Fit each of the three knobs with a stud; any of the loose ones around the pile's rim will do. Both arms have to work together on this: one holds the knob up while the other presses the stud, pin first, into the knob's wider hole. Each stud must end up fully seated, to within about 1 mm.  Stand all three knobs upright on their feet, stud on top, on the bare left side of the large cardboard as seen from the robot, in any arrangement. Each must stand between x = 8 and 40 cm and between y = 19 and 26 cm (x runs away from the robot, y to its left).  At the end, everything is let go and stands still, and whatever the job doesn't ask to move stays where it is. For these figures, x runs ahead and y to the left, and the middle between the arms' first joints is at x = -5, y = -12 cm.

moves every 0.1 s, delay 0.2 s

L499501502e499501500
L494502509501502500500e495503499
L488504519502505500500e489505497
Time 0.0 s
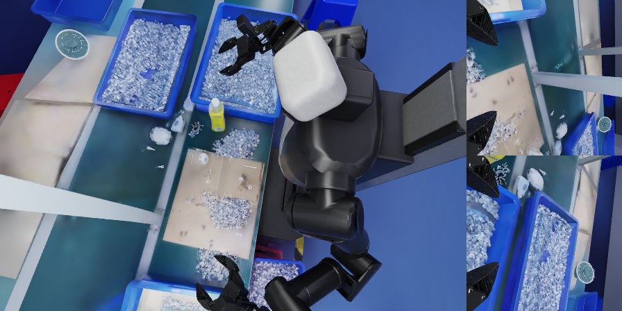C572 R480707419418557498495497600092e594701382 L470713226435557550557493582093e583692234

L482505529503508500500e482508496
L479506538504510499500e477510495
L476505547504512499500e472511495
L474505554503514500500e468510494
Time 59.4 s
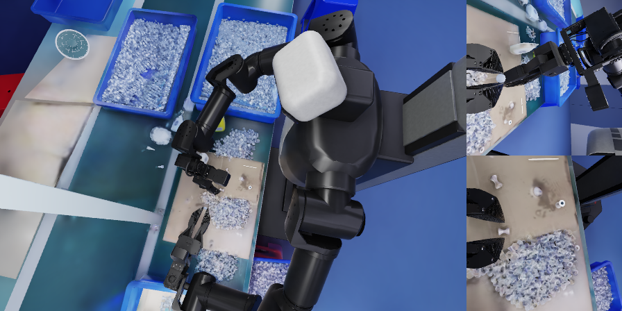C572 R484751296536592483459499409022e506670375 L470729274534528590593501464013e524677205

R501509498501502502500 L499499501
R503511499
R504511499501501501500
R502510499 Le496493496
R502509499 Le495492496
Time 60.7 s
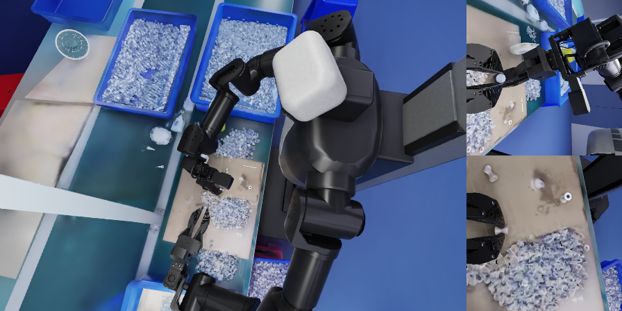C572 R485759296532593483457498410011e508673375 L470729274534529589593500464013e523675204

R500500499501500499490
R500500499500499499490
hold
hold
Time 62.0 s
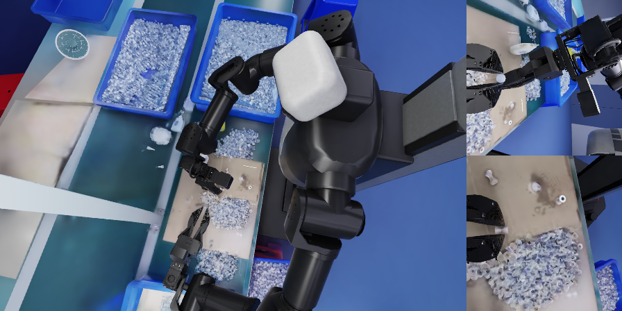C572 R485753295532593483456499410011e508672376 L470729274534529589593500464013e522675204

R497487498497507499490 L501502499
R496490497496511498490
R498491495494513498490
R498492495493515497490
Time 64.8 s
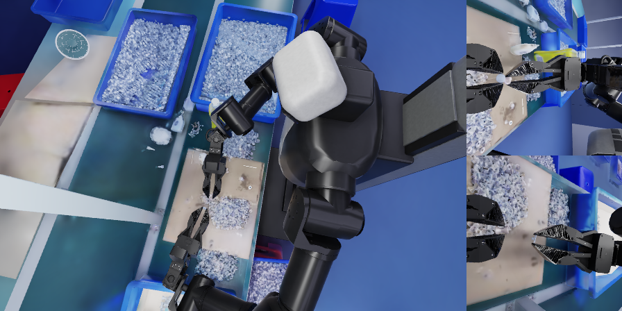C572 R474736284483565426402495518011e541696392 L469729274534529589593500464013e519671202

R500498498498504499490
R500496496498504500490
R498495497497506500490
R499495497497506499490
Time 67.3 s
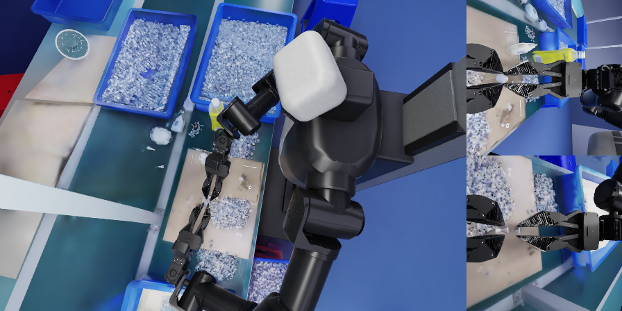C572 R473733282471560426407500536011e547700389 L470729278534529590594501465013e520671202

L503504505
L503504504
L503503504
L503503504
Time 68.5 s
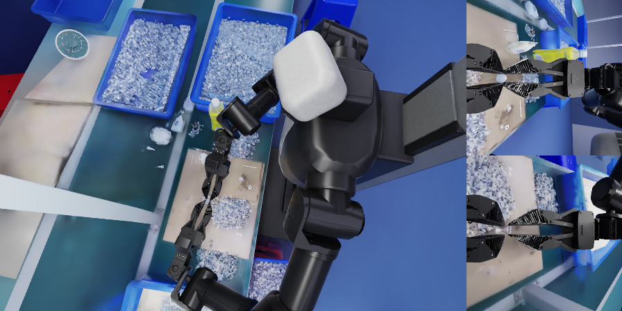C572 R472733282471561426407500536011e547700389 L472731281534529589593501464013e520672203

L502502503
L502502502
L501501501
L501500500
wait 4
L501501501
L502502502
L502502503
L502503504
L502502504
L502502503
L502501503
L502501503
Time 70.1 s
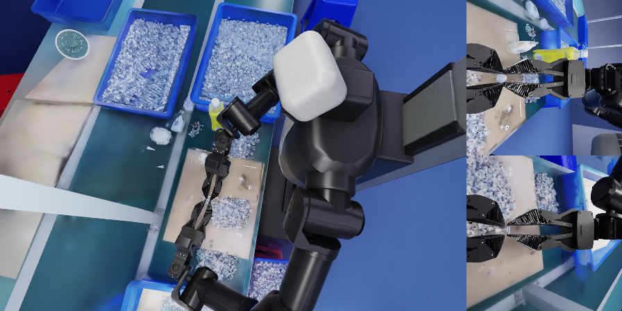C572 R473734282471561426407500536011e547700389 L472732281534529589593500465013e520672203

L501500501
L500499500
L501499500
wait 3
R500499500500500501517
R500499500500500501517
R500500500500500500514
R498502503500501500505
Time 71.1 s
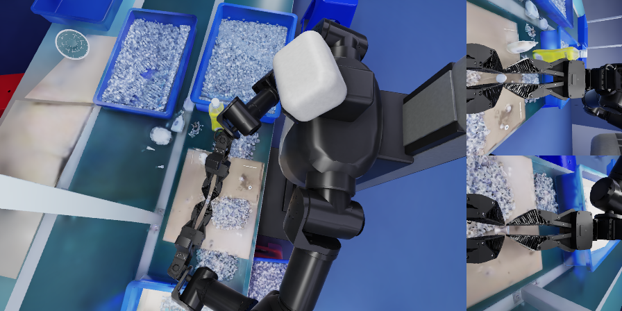C572 R473733281471560425406499535022e548700389 L472732281533529590594500465013e520672203

R496502504
R496502504
R496502504
R496502504
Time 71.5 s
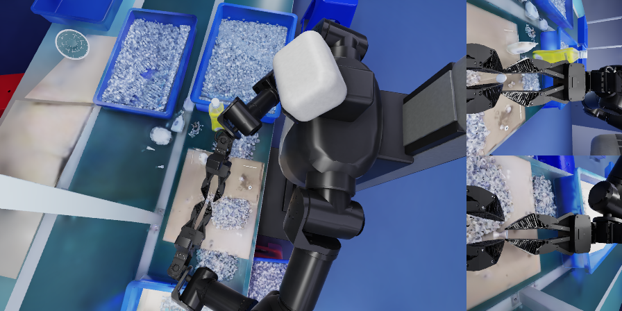C572 R474733281472559425406500535027e548700389 L472732281533529590594500465013e520672203

R500497513
R504491522501502500500
R509496532503505499500
R513506539505507498500
R517513539505508497500
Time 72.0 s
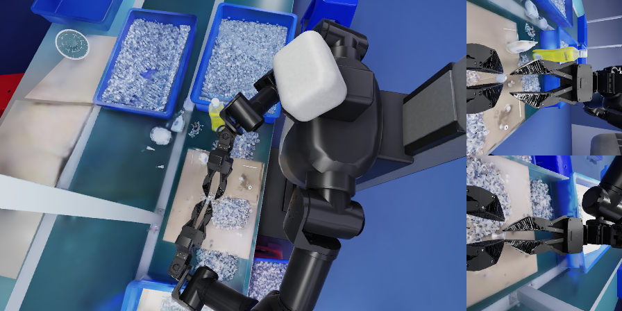C572 R476728285470559425407499536027e552700392 L472732282534529590593500464013e520672203

R518517538505508497500
R516518533504508497500
R516520533505508498500
R518523535505509497500
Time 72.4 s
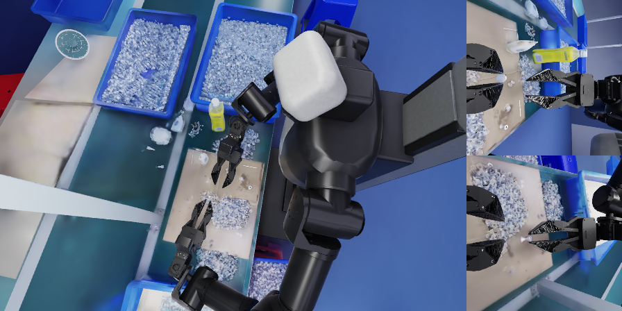C572 R485730296466562429410501544027e563700399 L472732282534529589593500464013e520672203

R520524535505509496500
R520524535506509497500
R521523535506509497500
R522523534505509497500
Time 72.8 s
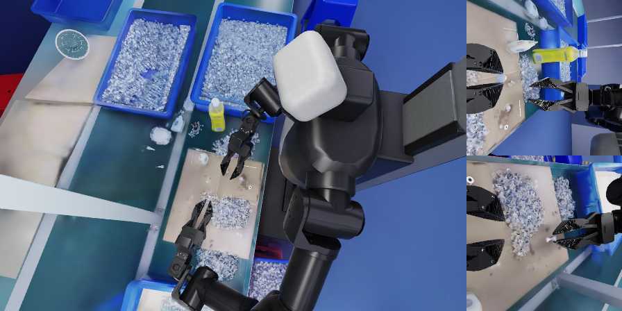C572 R492736306460565435415501553027e577698403 L472732282534529589593500464013e520672203

R522523535505509497500
R523525536506508496500
R522524535506508496500
R522523535506508497500
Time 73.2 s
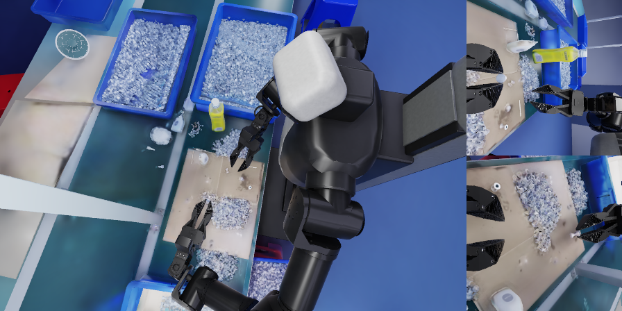C572 R501741316456568442422502562027e591693407 L472732282534529589593500464013e520672203

R524523536506508497500
R523523534506508496500
R516518525505505497500e521487501
R513515521504504498500
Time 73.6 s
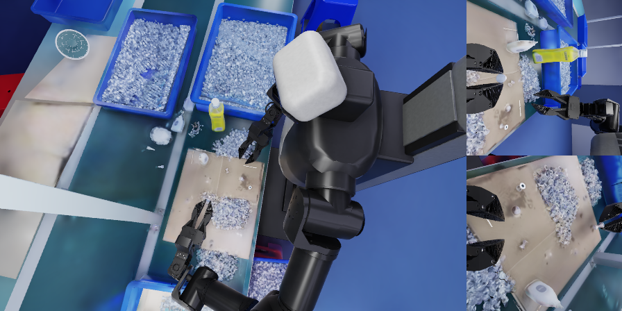C572 R509747326452572450429501570027e603687410 L472732282534529589593500464013e520672203

R512515522504504498500
R513516522505504497500
R511515520505503498500
R509513517504502498500
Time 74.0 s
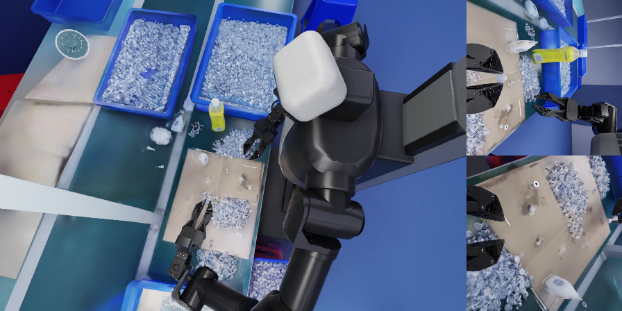C572 R513750331450573453432501574027e609682410 L472732282534529589593500464013e520672203

R508513517504502498500
R507512516504502498500
R508512515504502498500
R506511514504501499500
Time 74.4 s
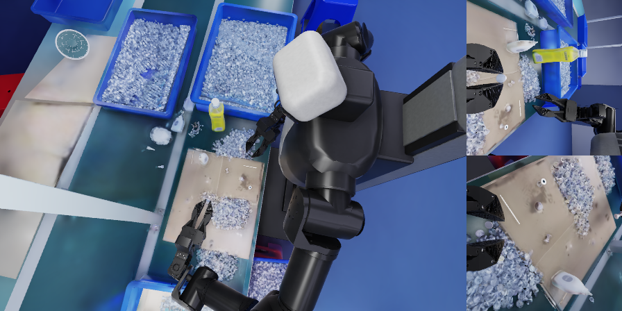C572 R516751333450574455434501575027e612680410 L472732282534529589593500464013e520672203

R507511514504501499500
R506512515504501498500
R505511513504501498500
R503510511504501499500
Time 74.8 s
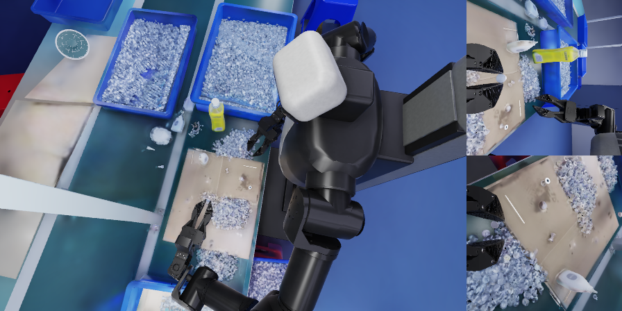C572 R517752335449574456435501576027e614678411 L472732282534529589593500464013e520672203

R503509510503500499500
R504509509503500498500
R504509510503500498500
R501505507
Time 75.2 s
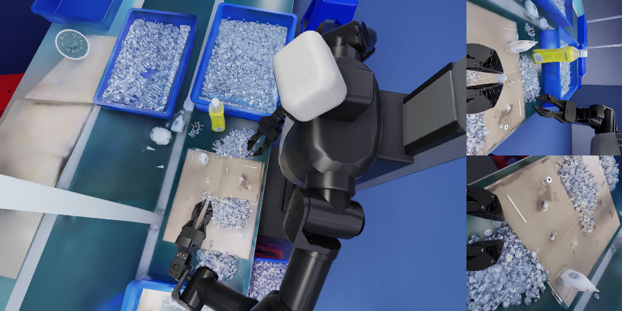C572 R518753336450576457436501577027e614678411 L472732282534529589593500464013e520672203

R500503504
R501502502
R501501501
hold
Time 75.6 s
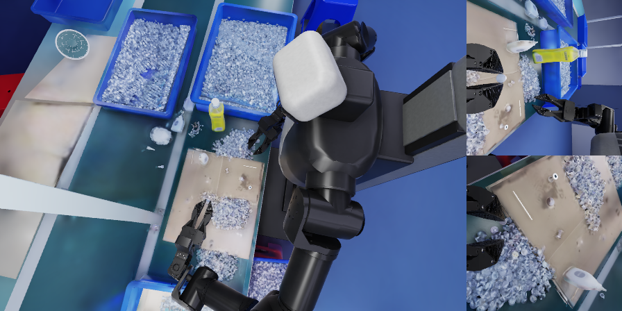C572 R518754338450576459436500577027e614678411 L472732282534529589593500464013e520672203

hold
R500504500500500500483 L502503495496499501490
R500508500500500500483 L504505489492499502490
R500509499500500500487 L506506487491499501490
R500507498500500500495 L506506488491499501490
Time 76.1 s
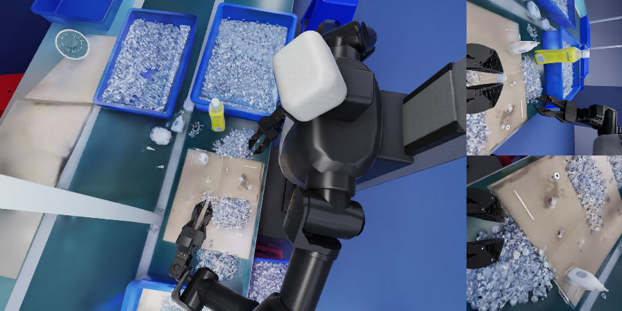C572 R518756338450576459436499577015e614678411 L473733280532534588594500465013e521669201

R499506498 L508506488491499502490
R499505498 L508505488491499502490
R499505499 L508506488491499501490
R500504499 L508507487491499501490
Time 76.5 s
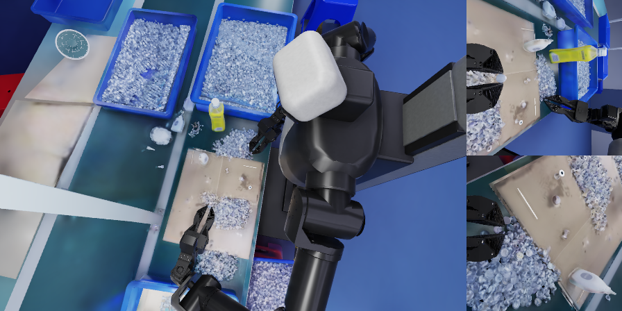C572 R518758338451577459436499577010e613678411 L474735275529546584595499468013e522661195

R500505500 L508507488492499501490
R500506501 L508506488492499502490
R500508501 L508507487491498502490
R500508503 L508506487491499501490
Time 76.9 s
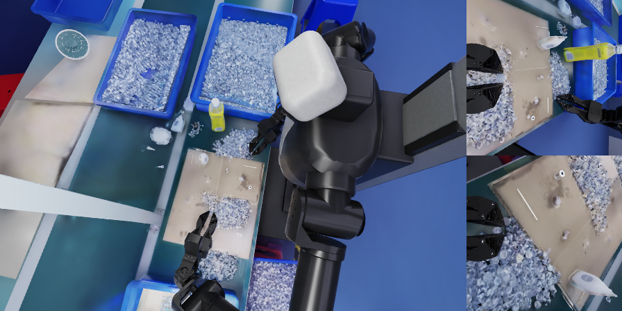C572 R518759337450576458435500576009e613679410 L476737270526557578595499470013e523652191

R500507504 L509506488491499501490
R499506505 L508506488491499502490
R500505506 L509506488491499501490
R500505506502501500492 L508506488491499501490
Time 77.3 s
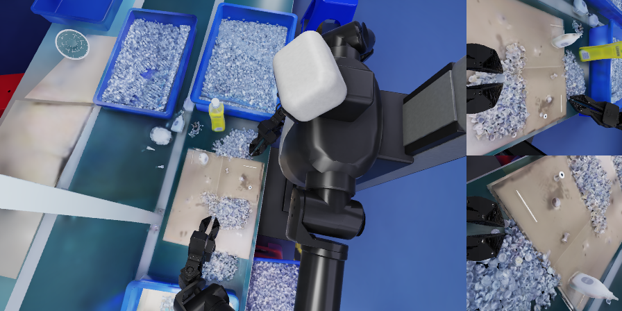C572 R518760336450576457435501576008e613679410 L478739265522567571596498472013e524643189

R499505506502501500492 L509507487491499502490
R500504505 L508506488492499502490
R501503504 L509506488492499501490
R501503503 L508506487491498501490
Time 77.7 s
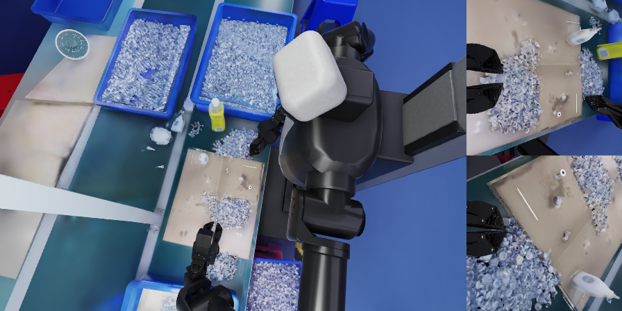C572 R518760336450576458436500576000e613679410 L480741260518576562597498475013e524634188

R501503503 L508506488491498501490
R501503503 L508506488491499502490
R501503503 L509506488491499502490
R501503503 L509505488492499501490
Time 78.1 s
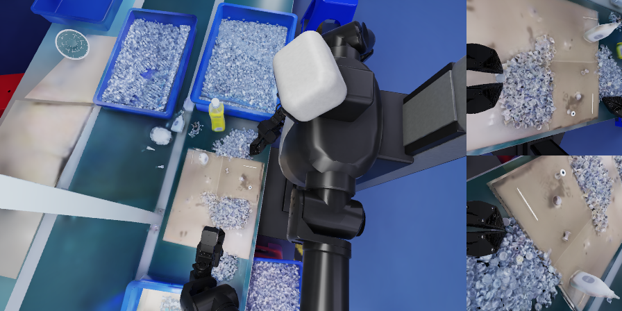C572 R518760336450576458436500576000e613679410 L481744254514584552597498478013e523627188

R501497503 L508505489492499501490
R501491503 L508506488491499502490
R500487502 L508506489492499502490
R498483498 L508506489492499501490
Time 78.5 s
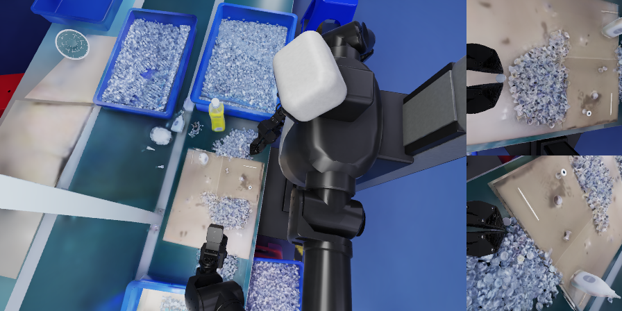C572 R518760338451577460436499577000e613679410 L483746249510590542598499480013e523622189

R498481496 L508507488492498501490
R498482496 L507506491493499502490
R498481495 L506508492494499501490
R499481494498499501500 L506510494495499501490
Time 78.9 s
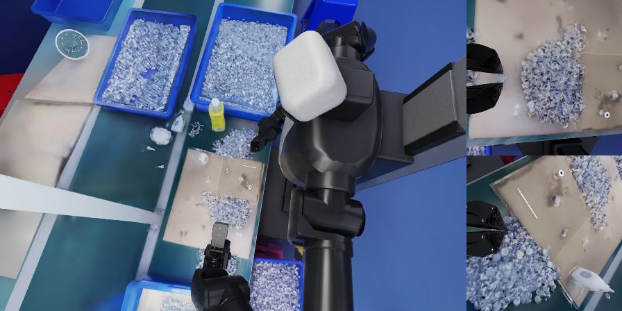C572 R518755338451577460436499577000e614678411 L485748244506595531598500482013e523619189

R498482494497499502500 L504509496496499501490
R497484493497499502500 L504510499
R496484490496498502500 L502512500
R496485490496498502500 L501510499
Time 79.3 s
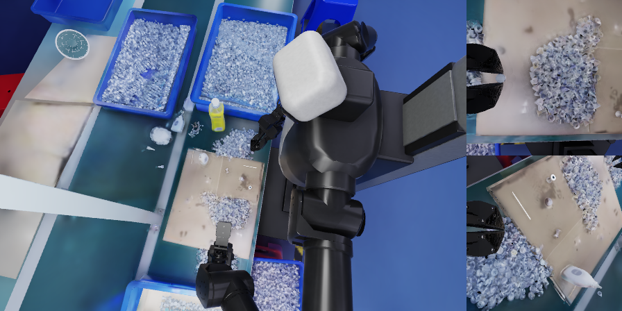C572 R518750338450576459435499576000e614677412 L487752242505596526599500483013e523621189

R494486490495498503500 L501509499
R494485487494497504500 L501509500
R496488489495498503500 L502508501
R496490489495498503500 L501505500
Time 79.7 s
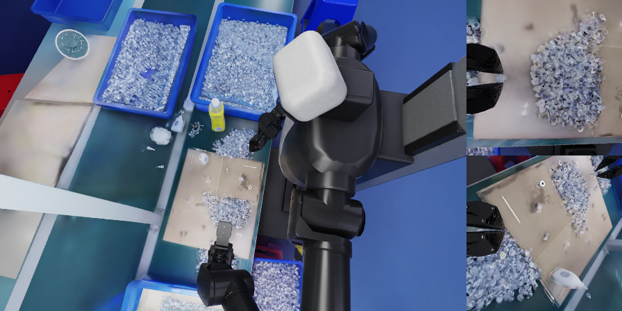C572 R515745334449572453433501574000e614677413 L487755242505596526599500483013e523624188

R495489487494497503500 L501502500
R496490488494497503500
R494489488494497504500 L501501500499500500516
R495489488494497503500 L501501500499500500516
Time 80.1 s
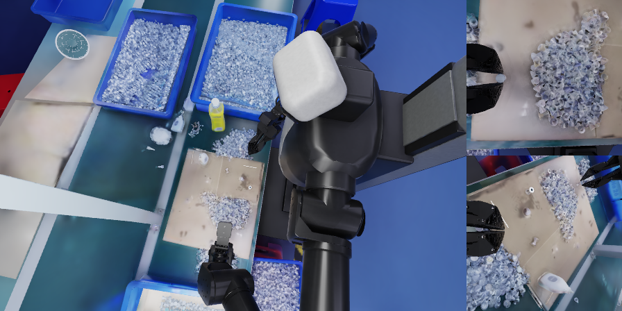C572 R514742330448566446431504572000e613676414 L487756242505596526599500483013e523626188

R495489489494497503500 L501501501500500500514
R494488488494497504500 L501500500500500500506
R494489488494497503500
R495489488494497503500
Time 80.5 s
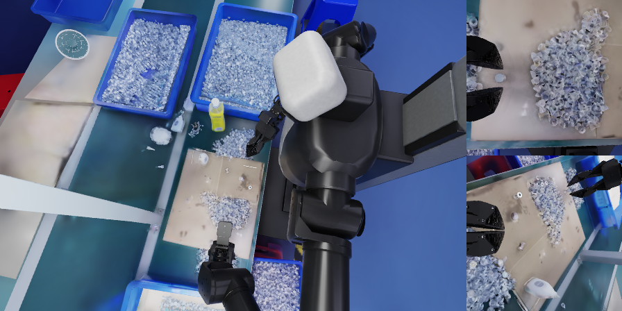C572 R512739326447559439427506569000e612676414 L487756242505597525599500483028e523626188

R494488487494497504500
R495488486494497503500e500505494
R496488486494497503500e500506494
R494487487494498504500 L500495500
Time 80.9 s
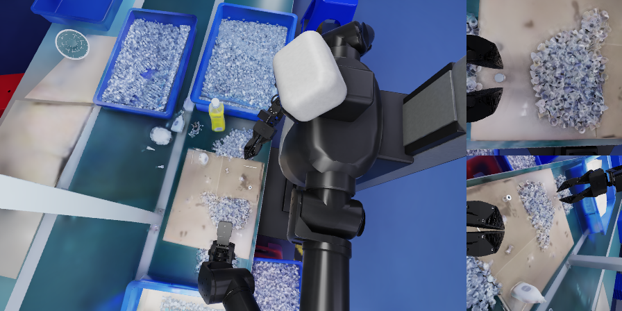C572 R510735322448553433424508565000e611678414 L487756242504597525599500483028e523625188

R494488488494497504500 L500489501501500499500
R495488487494497503500 L498487501
R495489487494497503500 L498487501502498498500
R495487486493497503500 L499487504503497496500
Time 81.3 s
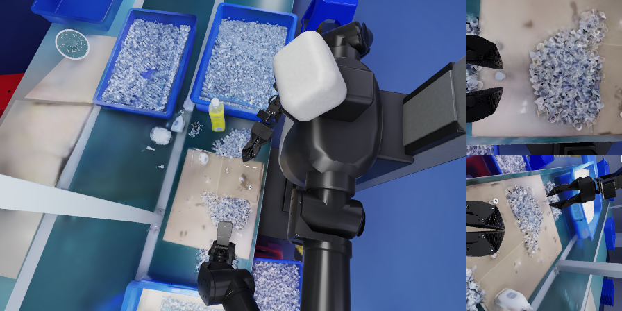C572 R507732319448546428422508562000e610680412 L487753242505596526599499483028e523623189

R495488487494497503500 L497488502503498496500
R495487487494497504500 L496488504504497495500
R495487486493497504500 L496488504505495493500
R496488487493497503500 L495489505505495493500
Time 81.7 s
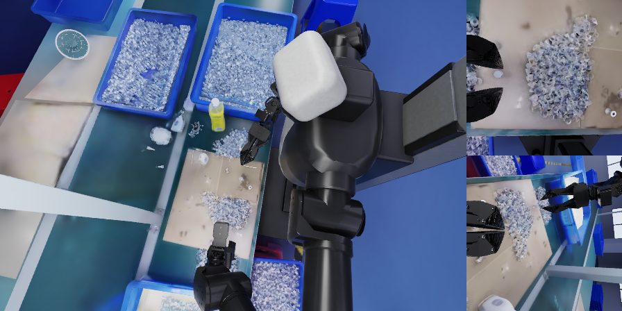C572 R505728314449538423419509558000e608682411 L489749244512594531599491488028e523620189

R496488487494497503500 L495490506506495493500
R495487487494497503500 L496489508507495492500
R495487487494497503500 L495490506506495493500
R495487487494497504500 L494490507506494492500
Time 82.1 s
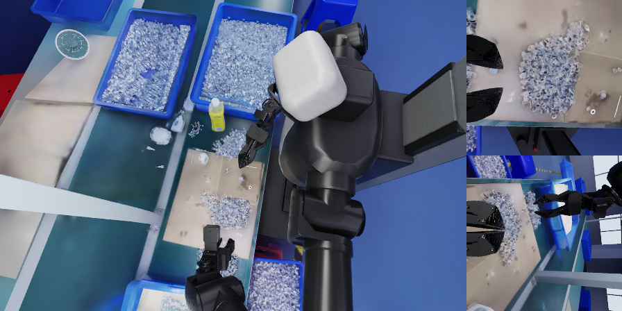C572 R503725310451530418416510554000e606685409 L489744246522589540598479494028e523622189

R495486487493497504500 L496490507507494491500
R496487488493497503500 L495491507507494493500
R496488488494497503500 L496490507507494492500
R495487486494497504500 L497489507507494491500
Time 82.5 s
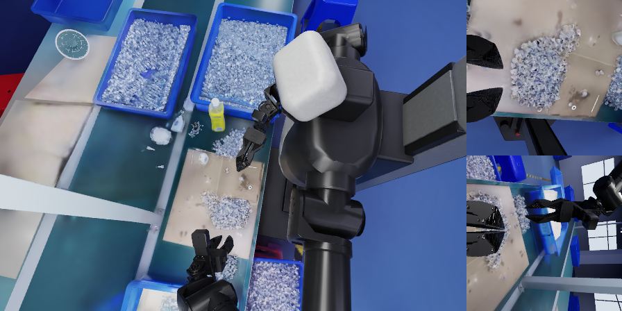C572 R501722306453521414414510549000e603688407 L489741249529582550594467500028e523625188

R495487487494498504500 L495490506506495493500
R496487487493497503500 L496490506506495492500
R496487487493497503500 L496490508507494491500
R495487488494497504500 L496491507507494492500
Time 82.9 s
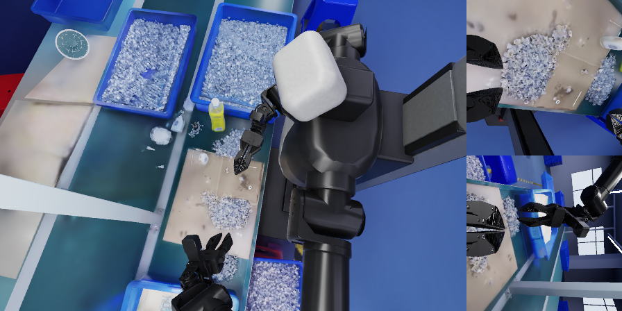C572 R499718302456513411412510545000e600692404 L489736251535572559589454503028e523629188

R496487488494497504500 L496490507506494492500
R495486488494497504500 L496489507506494491500
R496487488494497503500 L496490507507495492500
R496487488493497503500e493509486 L496490507507494492500
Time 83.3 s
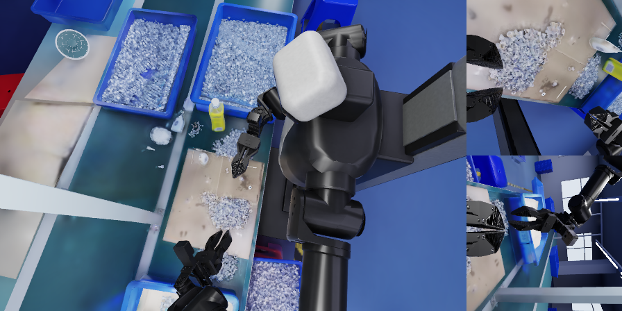C572 R497715298459505409409509541000e597695400 L489732254539561569581442506028e523633188

R496486487493497504500e492509484 L497489507507493491500
R495487488494497503500 L497490507506494492500
R495487488494497503500 L497491507506495492500
R495486488494497504500 L496489508507494492500
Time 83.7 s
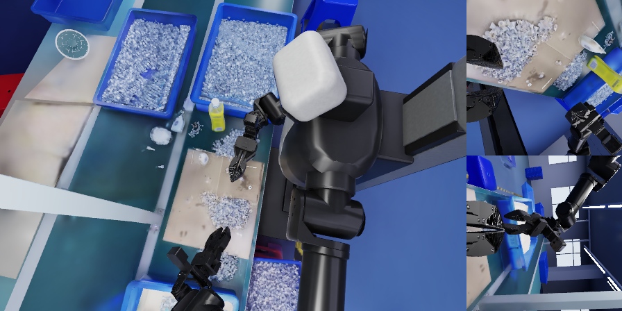C572 R495712294463496407408509537000e593698395 L489728257540549577572431507028e523638188

R496487488494497504500 L496490507507494492500
R496487489494497504500 L498490505507495492500
R496487488493497504500 L497489507507494491500
R496487488494497503500 L497491506506494491500
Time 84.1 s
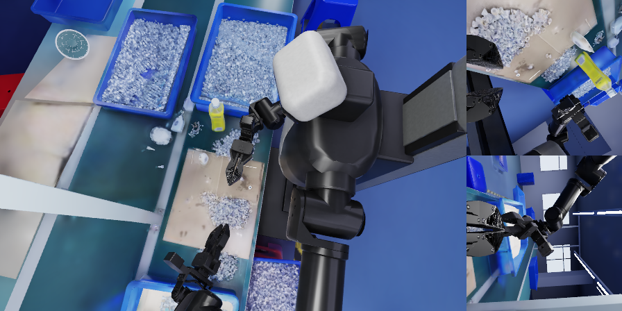C572 R493708290467488407406507533000e589701391 L488724260539536585562422505028e523641189

R496487488494497503500 L498491507506495492500
R496485488493497504500 L498489507507494491500
R497488489494497504500 L498490507507494491500
R497488489494497504500e481503498 L499492506506495491500
